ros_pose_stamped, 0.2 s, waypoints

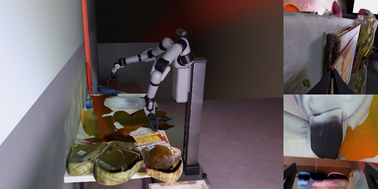R 523 -358 124, 5 0 -100, 99 11 5, 89. L 237 385 34, -15 89 -42, -7 42 91, 4. Camera 480 1865 840, -9 -93 -34, -100 10 0
right_pose: {position: {x: 0.5233, y: -0.3583, z: 0.1238}, orientation: {x: 0.666, y: 0.746, z: 0.019, w: 0.020}}
right_gripper: {position: 0.0889}
left_pose: {position: {x: 0.2370, y: 0.3851, z: 0.0342}, orientation: {x: 0.069, y: -0.841, z: -0.535, w: 0.043}}
left_gripper: {position: 0.0040}

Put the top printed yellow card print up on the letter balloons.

right_pose: {position: {x: 0.5232, y: -0.3585, z: 0.1237}, orientation: {x: 0.666, y: 0.746, z: 0.018, w: 0.020}}
right_gripper: {position: 0.0900}
left_pose: {position: {x: 0.2203, y: 0.3620, z: 0.0565}, orientation: {x: 0.069, y: -0.841, z: -0.535, w: 0.047}}
left_gripper: {position: 0.0000}
